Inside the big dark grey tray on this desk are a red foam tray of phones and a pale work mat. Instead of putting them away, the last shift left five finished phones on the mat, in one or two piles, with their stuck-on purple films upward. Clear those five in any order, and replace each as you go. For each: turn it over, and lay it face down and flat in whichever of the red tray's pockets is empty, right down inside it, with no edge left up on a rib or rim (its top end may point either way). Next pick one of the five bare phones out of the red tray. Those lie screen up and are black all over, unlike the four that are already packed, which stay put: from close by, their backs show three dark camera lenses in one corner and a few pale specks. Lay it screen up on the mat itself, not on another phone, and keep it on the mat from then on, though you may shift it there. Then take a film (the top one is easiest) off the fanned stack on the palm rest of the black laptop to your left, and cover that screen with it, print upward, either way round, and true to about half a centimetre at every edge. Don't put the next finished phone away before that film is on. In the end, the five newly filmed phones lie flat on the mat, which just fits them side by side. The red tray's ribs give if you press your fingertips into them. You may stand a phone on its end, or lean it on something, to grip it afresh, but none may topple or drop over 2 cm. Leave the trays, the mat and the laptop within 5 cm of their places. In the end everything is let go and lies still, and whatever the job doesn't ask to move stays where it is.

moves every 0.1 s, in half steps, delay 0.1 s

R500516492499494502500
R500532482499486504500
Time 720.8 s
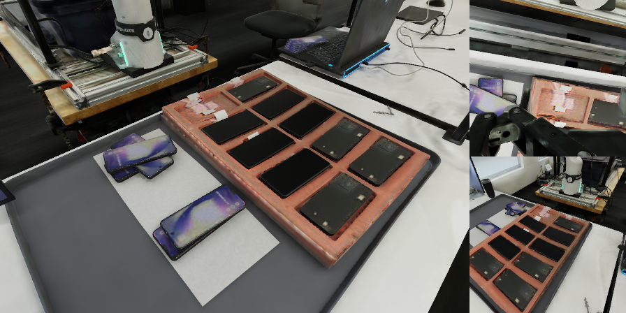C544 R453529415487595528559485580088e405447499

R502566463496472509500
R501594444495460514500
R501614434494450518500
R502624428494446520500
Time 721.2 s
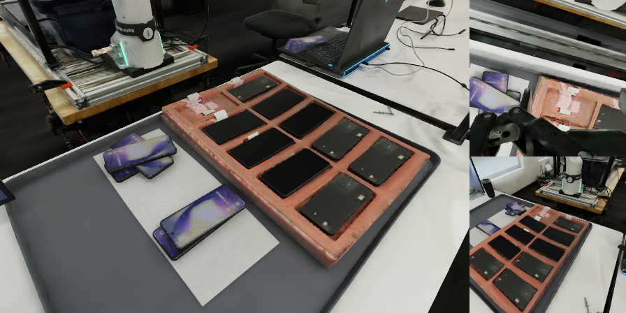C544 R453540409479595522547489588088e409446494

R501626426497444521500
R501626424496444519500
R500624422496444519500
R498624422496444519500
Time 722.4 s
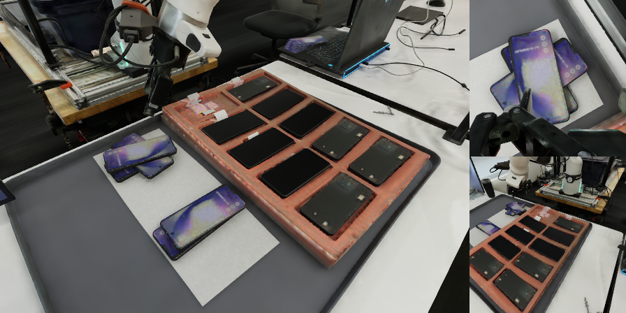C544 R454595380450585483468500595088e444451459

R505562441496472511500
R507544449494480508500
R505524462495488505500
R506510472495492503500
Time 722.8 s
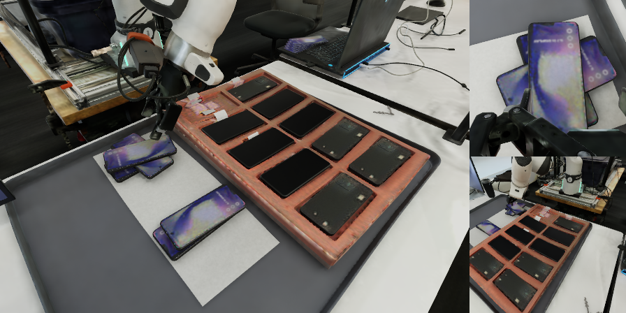C544 R454604374449583477456498590088e451456451

R506500480494496501500
R504496483
R503496485
R503496485
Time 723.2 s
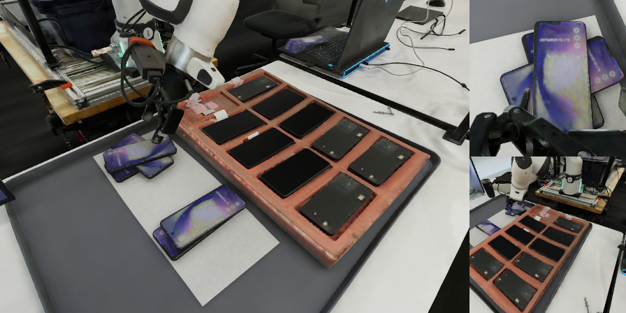C544 R455604373448582476455499589088e452456451

R504498489
R503500493
hold
hold
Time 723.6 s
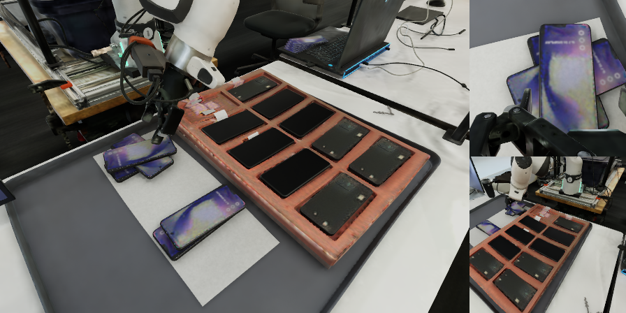C544 R455604372449582474455500589088e453456451

hold
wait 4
R488508494
R479518490
R470532485
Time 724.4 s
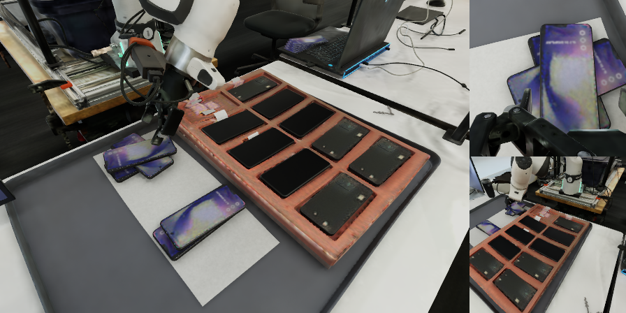C544 R454604371449582474455500589088e453457450

R468538485
R470540485
R478530487
R483526488
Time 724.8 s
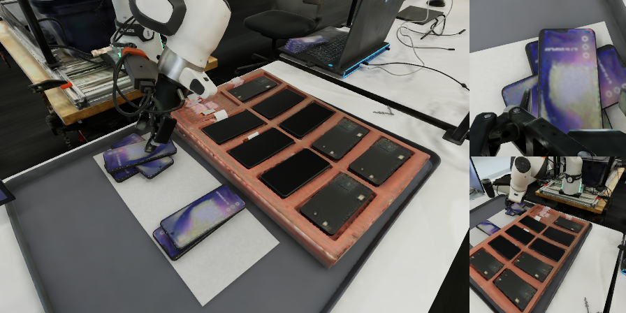C544 R450609370448581474455500589088e455460447

R485522489
R488518491
R486518491
R486518493
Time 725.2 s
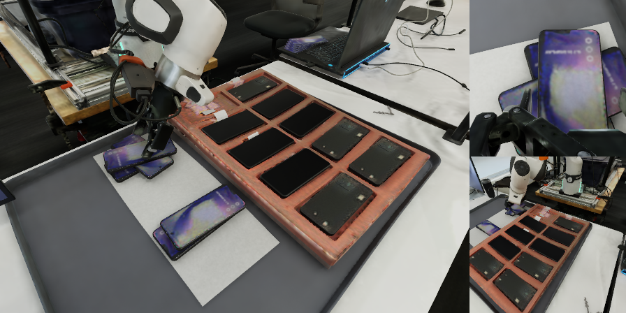C544 R448612369448581474455500589088e457462445

R488514493
R488516494
R488516493
R490512494
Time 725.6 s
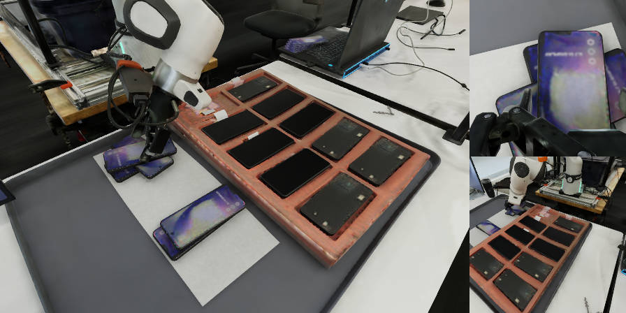C544 R447614368448581474455500589088e457463443

R493508496
R495506497
R497504497
R497502497
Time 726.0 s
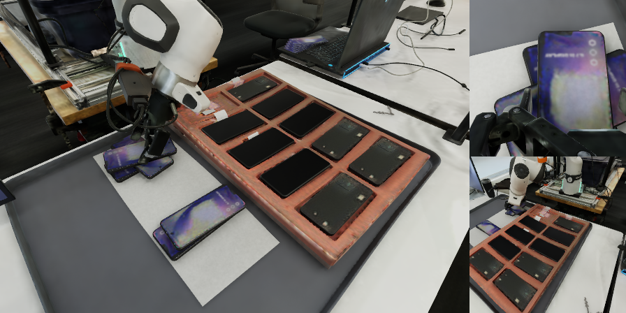C544 R446615368448581474455500589088e458463443

hold
hold
hold
R503502503
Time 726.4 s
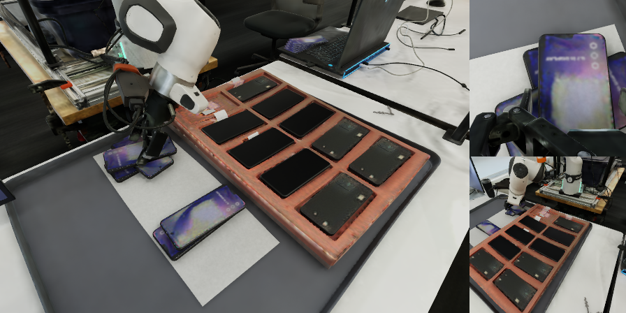C544 R446615367448582474455500589088e457464442

hold
hold
hold
hold
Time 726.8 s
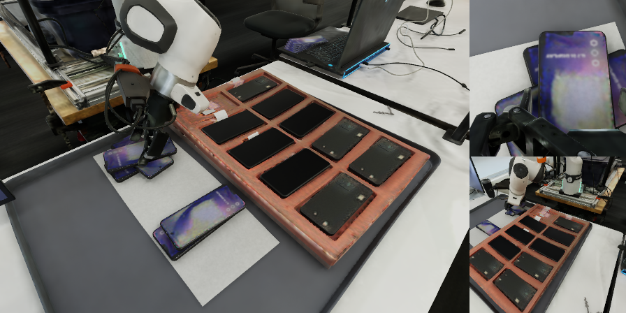C544 R446615368449582474455500589088e457464442

R498498500500500500460
R498498500500500500460
R498498500500500500460
R498498500500500500469
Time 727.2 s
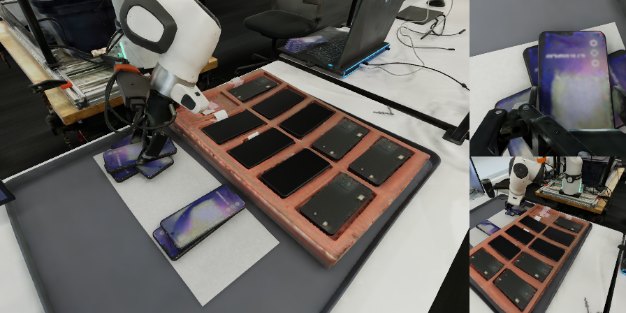C544 R446615368449582474455500589075e457464442

R498498500500500500469
R498498500500500500469
R498498500
R498498500
R498498500
R498498500
R500498502
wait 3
R500486502
R500474502
R504446501501500498490
R505422503503502493490
